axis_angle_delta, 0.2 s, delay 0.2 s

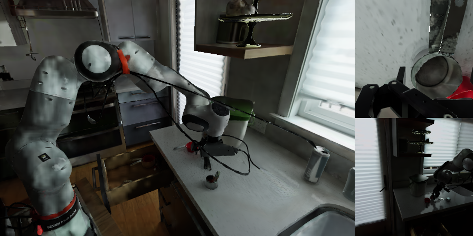R 624 -125 37, 24 34 -91, -79 61 2, 88. Camera 24 -582 603, 60 66 -44, 73 -68 -2

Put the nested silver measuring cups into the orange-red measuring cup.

position: 0.2 -0.3 0.0; rotation: -0.79 -0.54 -0.29 1.0
